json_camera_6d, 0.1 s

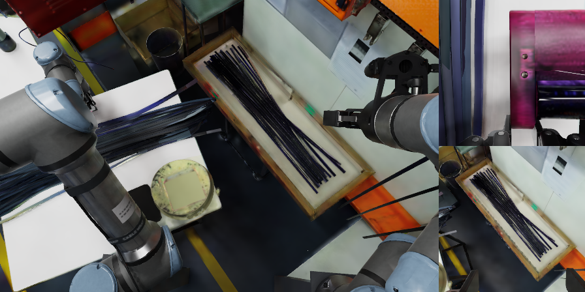R 269 -56 611, 4 -12 99, 100 4 -4, 88. L -480 -152 1167, 4 37 93, -39 -85 36, 23. Camera 1072, -4 -36 -93
{"right": {"position": [0.269, -0.056, 0.611], "rotation": [0.033, -0.992, -0.121, 0.999, 0.038, -0.039], "gripper": 0.088}, "left": {"position": [-0.480, -0.152, 1.167], "rotation": [-0.922, 0.374, -0.105, -0.386, -0.851, 0.357], "gripper": 0.023}}

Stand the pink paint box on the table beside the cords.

{"right": {"position": [0.269, -0.056, 0.611], "rotation": [0.033, -0.992, -0.121, 0.999, 0.038, -0.039], "gripper": 0.088}, "left": {"position": [-0.476, -0.152, 1.166], "rotation": [-0.922, 0.373, -0.104, -0.384, -0.852, 0.356], "gripper": 0.000}}
